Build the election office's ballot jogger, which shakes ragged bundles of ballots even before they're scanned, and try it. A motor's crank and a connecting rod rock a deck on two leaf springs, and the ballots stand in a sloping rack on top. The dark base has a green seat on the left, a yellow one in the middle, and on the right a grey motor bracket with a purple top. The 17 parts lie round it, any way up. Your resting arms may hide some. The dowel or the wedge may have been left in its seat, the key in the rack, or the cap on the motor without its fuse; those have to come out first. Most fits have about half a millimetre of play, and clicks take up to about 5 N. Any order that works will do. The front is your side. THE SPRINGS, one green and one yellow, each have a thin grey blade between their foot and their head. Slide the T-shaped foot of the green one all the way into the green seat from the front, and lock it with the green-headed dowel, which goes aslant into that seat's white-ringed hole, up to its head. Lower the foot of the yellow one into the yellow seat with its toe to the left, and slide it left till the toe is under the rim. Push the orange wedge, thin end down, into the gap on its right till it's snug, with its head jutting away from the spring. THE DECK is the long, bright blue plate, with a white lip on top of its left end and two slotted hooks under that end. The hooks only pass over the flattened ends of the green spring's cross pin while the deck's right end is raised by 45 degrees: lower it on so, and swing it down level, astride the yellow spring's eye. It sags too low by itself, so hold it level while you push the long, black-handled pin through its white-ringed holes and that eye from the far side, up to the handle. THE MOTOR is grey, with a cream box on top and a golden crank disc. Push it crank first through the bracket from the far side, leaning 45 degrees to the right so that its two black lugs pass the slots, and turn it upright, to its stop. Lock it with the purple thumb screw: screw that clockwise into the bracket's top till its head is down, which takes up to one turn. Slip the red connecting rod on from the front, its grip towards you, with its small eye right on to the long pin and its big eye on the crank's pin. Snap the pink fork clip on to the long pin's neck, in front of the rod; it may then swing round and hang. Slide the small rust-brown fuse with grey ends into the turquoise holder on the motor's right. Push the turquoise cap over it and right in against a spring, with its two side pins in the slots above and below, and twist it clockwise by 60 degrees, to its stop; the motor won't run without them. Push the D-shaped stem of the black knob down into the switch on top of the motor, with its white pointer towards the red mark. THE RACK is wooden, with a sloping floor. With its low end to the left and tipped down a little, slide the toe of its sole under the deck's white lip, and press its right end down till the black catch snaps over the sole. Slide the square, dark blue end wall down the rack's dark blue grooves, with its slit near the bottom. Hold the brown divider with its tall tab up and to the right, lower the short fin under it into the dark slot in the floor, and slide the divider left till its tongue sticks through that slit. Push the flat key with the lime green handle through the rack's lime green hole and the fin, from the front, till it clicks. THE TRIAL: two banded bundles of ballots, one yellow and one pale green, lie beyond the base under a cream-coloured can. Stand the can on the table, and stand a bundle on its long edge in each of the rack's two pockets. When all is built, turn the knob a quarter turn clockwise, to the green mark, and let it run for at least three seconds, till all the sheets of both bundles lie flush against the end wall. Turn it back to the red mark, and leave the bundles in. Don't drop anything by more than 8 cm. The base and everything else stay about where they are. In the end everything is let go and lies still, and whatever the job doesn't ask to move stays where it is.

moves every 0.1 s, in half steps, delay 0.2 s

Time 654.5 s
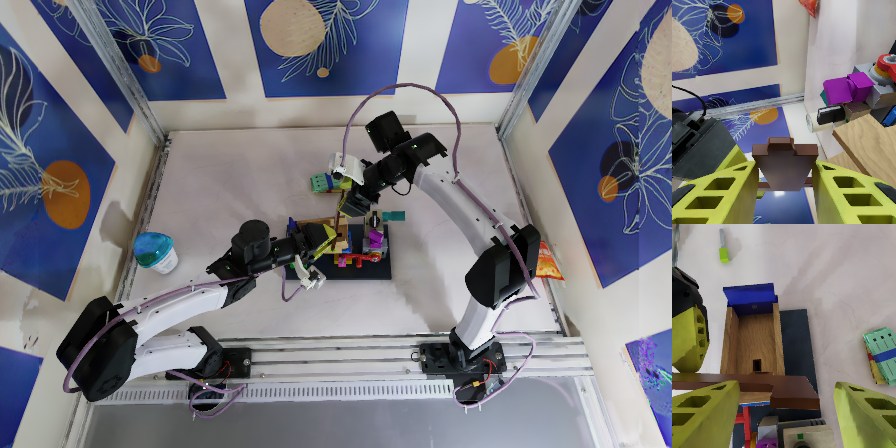C560 R497678368434574507510500599056 L495683346589520540477597502031

R500498509
R499498506
hold
hold
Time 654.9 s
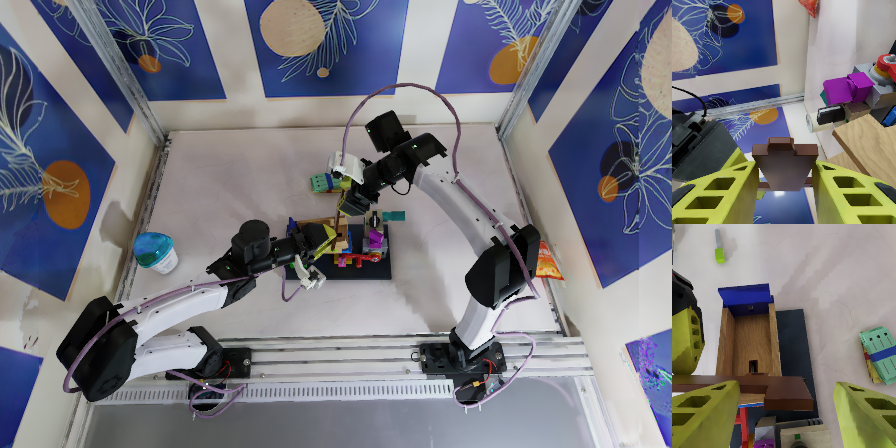C560 R497678369434574509512499599056 L495683346589520540477597502031

hold
hold
R500500500500498500460
R500500500500498500460
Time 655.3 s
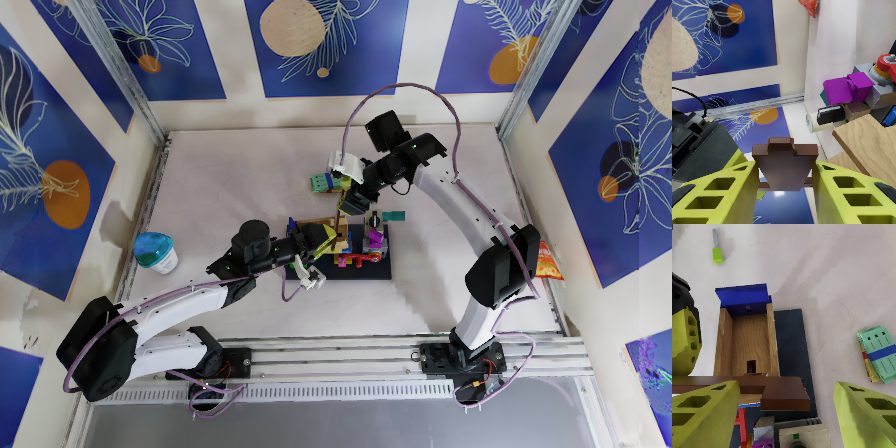C560 R497678369434575509513499599056 L495683346589520540477597502031

R500500500500498500463
R499500502500500500475
R500500500500500500475
R500500500500500500475
